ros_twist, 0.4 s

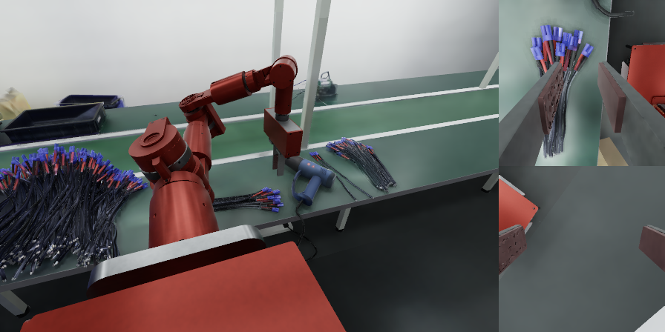R 369 -414 157, 13 -6 -99, 62 -78 13, 94. L 339 597 171, 0 0 -100, -1 -100 0, 28. Base. Head 72 34. Camera 68 56 609, 25 77 -58, 95 -31 0

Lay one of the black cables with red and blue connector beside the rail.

right_twist: {linear: {x: 0.000, y: 0.000, z: 0.000}, angular: {x: 0.00, y: 0.00, z: 0.00}}
right_gripper: {position: 0.094}
left_twist: {linear: {x: 0.000, y: 0.000, z: 0.000}, angular: {x: 0.00, y: 0.00, z: 0.00}}
left_gripper: {position: 0.028}
cmd_vel: {linear: {x: -0.028, y: -0.003}, angular: {z: 0.065}}
head: {pan: 0.00, tilt: 0.00}
